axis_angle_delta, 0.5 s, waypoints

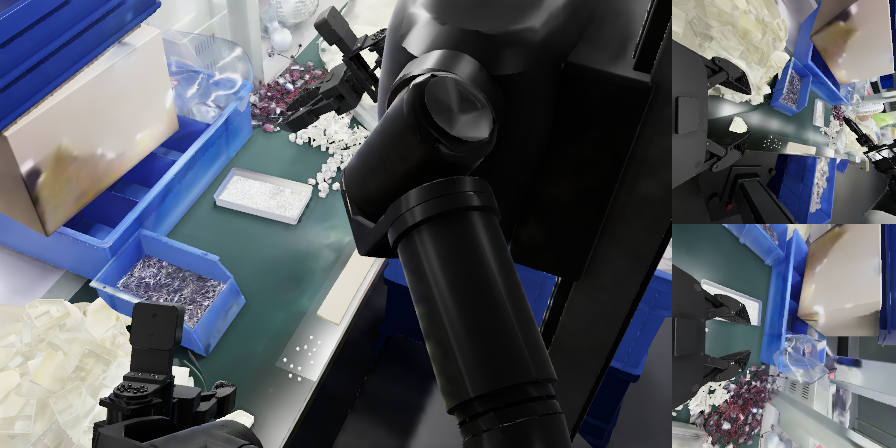R 391 -240 135, 78 10 -62, 14 -99 1, 49. L 243 315 142, 25 -67 -70, -95 -30 -5, 71. Camera -135 698 948, 29 -64 -71, -91 -41 0

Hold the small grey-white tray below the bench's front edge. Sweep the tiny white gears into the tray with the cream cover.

right position: 0.6 11.8 -7.5; rotation: 0.21 0.42 -0.88 2.7; gripper: 2.4
left position: -2.2 -1.3 -8.8; rotation: 0.12 0.13 -0.98 22.5; gripper: 6.0
